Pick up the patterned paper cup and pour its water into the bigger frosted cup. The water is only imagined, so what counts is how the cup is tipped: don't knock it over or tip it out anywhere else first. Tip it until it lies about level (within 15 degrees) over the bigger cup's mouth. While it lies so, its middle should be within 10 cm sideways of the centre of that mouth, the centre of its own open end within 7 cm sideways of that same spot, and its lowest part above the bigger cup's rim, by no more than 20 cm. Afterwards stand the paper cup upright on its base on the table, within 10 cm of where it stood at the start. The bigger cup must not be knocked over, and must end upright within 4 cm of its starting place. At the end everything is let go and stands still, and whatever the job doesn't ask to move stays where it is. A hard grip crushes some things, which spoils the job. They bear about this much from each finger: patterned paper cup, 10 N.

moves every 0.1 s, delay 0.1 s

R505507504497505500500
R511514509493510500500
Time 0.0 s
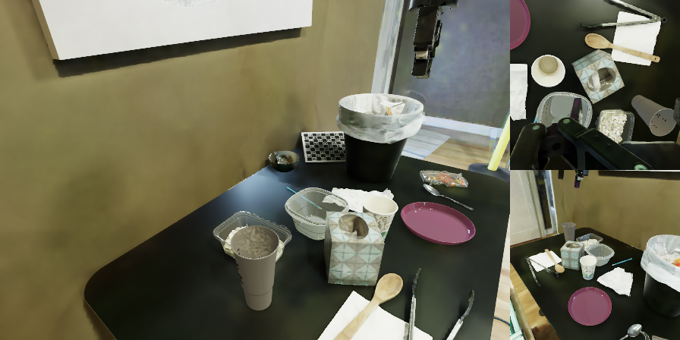C528 R575533389491597477447476418088e657454313

R519527517486519500500
R526537524481527500500
R528545527478532500500
R528548528476534499500
R525549527476534499500
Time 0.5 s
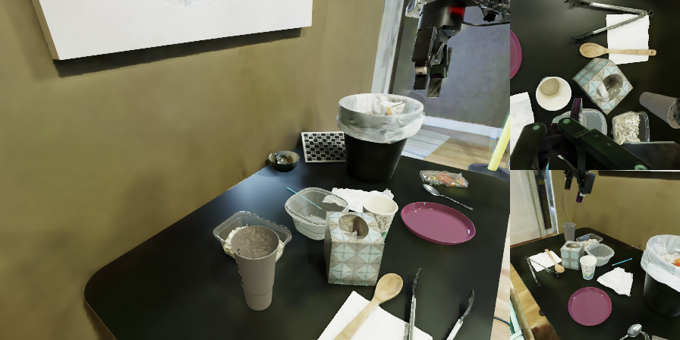C528 R585546396481590461427461444088e653454320

R522549526476534499500
R519549524476534498500
R518549524476535498500
R516549523476535498500
R515549523476534498500
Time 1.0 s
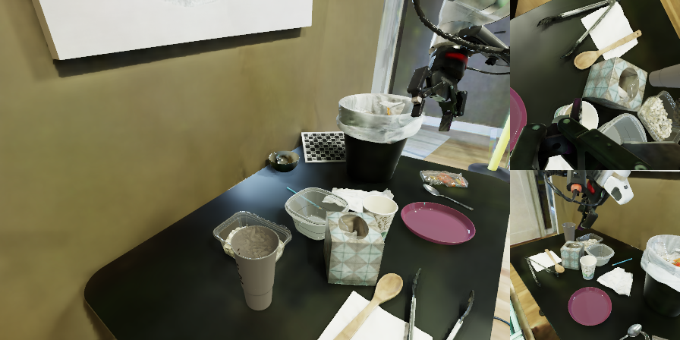C528 R594565403461576448413451493088e643455336

R513549523475534498500
R512550522475534498500
R510550521475533499500
R509550521474533499500
R507550519474533499500
